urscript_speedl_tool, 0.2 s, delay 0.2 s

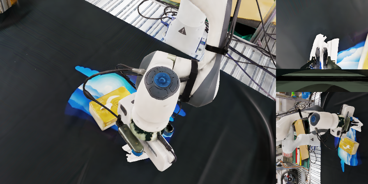R 106 720 331, 2 100 0, -58 1 81, 5. Camera 765, 12 79 60, 99 -14 0

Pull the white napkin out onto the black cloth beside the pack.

speedl(in_tool([0.001, -0.002, -0.001, 0.00, 0.00, 0.00]), a=5)
rq_move(255)
